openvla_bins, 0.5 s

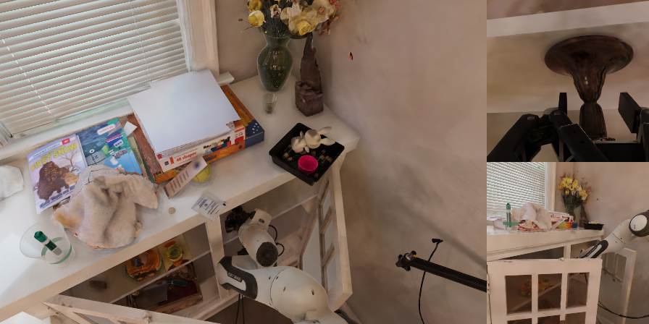R -22 214 1236, -27 -16 95, -94 27 -22, 56. Camera 1153, 1 -62 -78

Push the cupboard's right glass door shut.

128 128 128 128 128 128 161
